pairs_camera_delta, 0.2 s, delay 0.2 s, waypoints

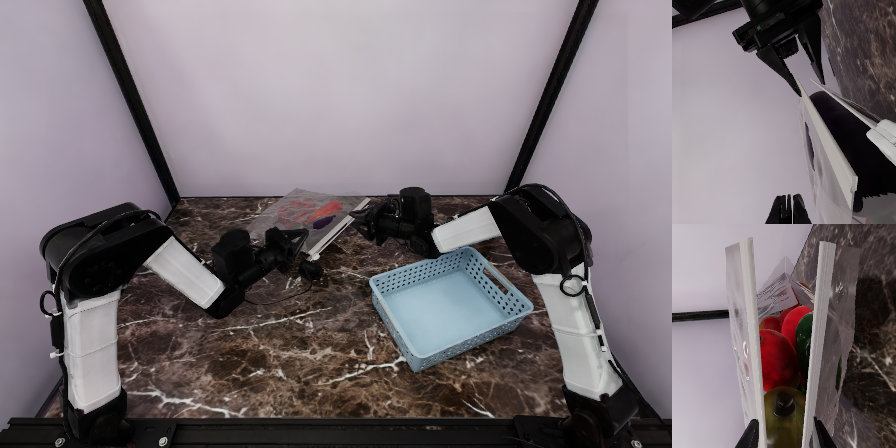R 49 -15 867, -80 -17 58, 20 83 52, 30. L -77 23 765, 66 -48 58, -16 66 73, 0. Camera 658, -1 -77 -64

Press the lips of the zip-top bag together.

R: position x=+0 y=+0 z=-1 rotation rx=+0.5 ry=-0.4 rz=+0.1 grip=-13 | L: position x=+0 y=+13 z=+11 rotation rx=-2.2 ry=-1.4 rz=+0.8
